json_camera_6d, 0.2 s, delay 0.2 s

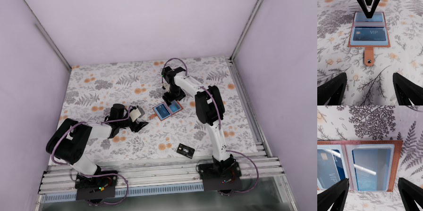R 89 -20 1013, 3 52 85, 85 -45 25, 73. L -87 73 962, 73 -10 67, 51 73 -45, 70. Camera 912, -2 -49 -87
{"right": {"position": [0.089, -0.020, 1.013], "rotation": [-0.519, -0.722, 0.458, 0.855, -0.454, 0.252], "gripper": 0.073}, "left": {"position": [-0.087, 0.073, 0.962], "rotation": [0.450, -0.673, -0.587, 0.513, 0.733, -0.447], "gripper": 0.070}}

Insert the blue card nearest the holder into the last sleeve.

{"right": {"position": [0.090, -0.025, 1.008], "rotation": [-0.519, -0.730, 0.445, 0.855, -0.457, 0.246], "gripper": 0.074}, "left": {"position": [-0.087, 0.074, 0.963], "rotation": [0.450, -0.673, -0.587, 0.513, 0.733, -0.447], "gripper": 0.070}}
